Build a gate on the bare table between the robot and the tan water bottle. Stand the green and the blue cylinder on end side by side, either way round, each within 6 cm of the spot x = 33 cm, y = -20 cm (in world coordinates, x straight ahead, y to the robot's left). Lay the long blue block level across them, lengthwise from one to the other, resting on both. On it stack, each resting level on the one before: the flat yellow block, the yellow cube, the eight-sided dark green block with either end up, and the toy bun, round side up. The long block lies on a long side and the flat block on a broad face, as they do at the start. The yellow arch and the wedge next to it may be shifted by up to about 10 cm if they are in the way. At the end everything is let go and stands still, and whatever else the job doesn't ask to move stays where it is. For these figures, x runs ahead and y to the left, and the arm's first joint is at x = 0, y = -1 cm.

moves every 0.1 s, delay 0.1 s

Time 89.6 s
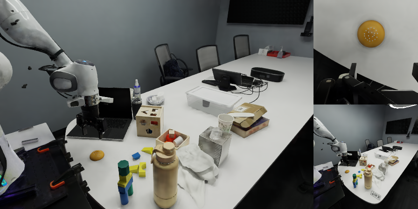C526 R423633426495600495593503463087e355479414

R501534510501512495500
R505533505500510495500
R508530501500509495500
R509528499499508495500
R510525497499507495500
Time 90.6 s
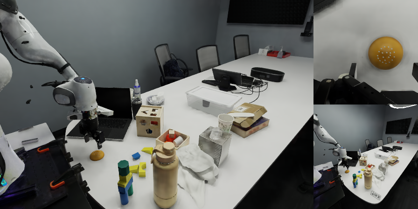C526 R420650432497600501585503447087e355493423

R509513494499503496500
R509511493498502496500
R509508492498501496500
R509506492498500496500
R509504491498500496500
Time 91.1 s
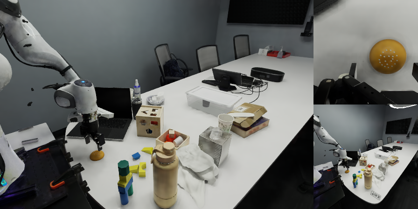C526 R420652433497600502583504445087e356495424

R509503491498500496500
R508503491497500497500
R506503492498500497500
R504503495
R503501497
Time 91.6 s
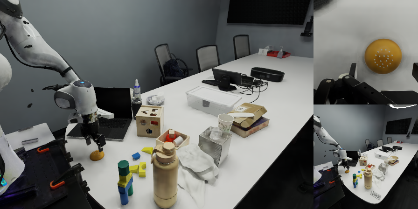C526 R422653431500600501583501445087e356496425

R501500500
hold
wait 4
R500508500
R500514500
R500519500
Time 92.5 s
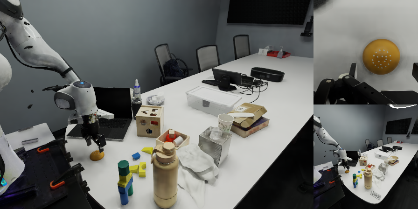C526 R422654431500600501583500445087e356497426

R502521499
R503519499
R503517500
R502515501
R501513501
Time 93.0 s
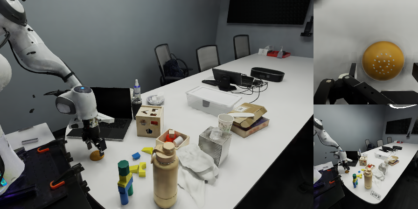C526 R423660430501600500583499445087e356502428

R501513501
R500511500
R500508500
R500506500
R500504501
